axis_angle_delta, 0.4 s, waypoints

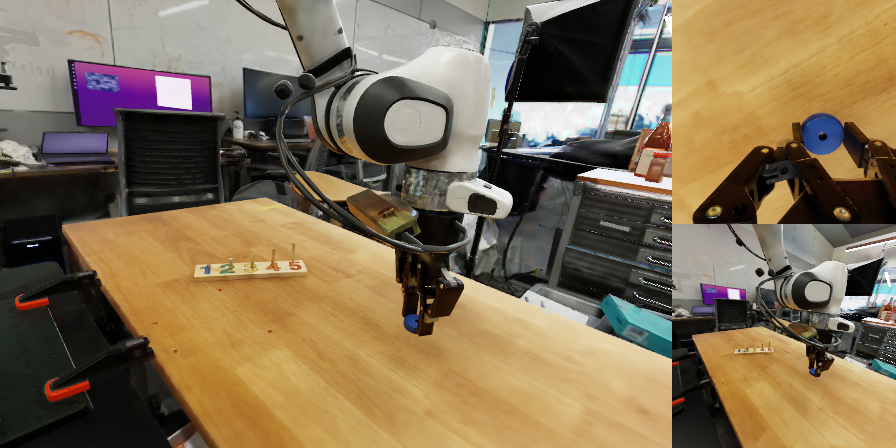R 532 -279 56, 1 -1 -100, 45 89 0, 37. Camera 125 -511 335, 67 68 -31, 73 -68 8

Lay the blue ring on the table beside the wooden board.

position: 1.1 -2.1 -3.4; rotation: 0.30 0.62 0.72 1.0; gripper: 2.4
